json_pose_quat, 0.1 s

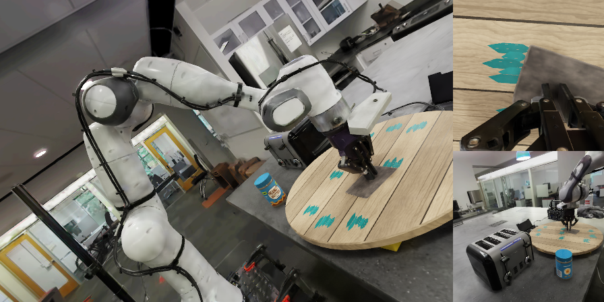R 506 -215 71, 2 4 -100, -99 -15 -3, 15. Camera 112 -680 432, 27 95 -15, 72 -30 -62
{"arm": {"position": [0.506, -0.215, 0.071], "rotation": [0.022, -0.759, 0.651, 0.002], "gripper": 0.015}}

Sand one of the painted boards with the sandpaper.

{"arm": {"position": [0.469, -0.221, 0.069], "rotation": [0.012, -0.744, 0.668, 0.017], "gripper": 0.014}}
